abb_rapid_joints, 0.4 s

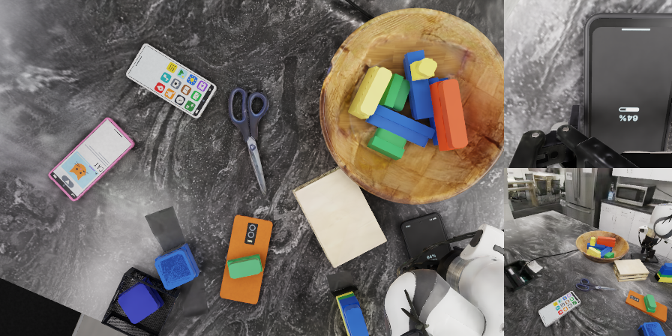R joints -12 -3 -14 -146 -1 143 -56, 408 -190 13, -1 0 -100, -51 86 0, 88. Camera 499 204 972, -1 -1 -100, 25 -97 0
MoveAbsJ [-11.6,-3.4,-13.6,-146.0,-1.3,142.8,-55.8], vmax, fine, tool0;
g_MoveTo 88.2;

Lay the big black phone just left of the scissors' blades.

MoveAbsJ [-11.5,-3.9,-13.6,-146.3,-1.0,142.7,-55.8], vmax, fine, tool0;
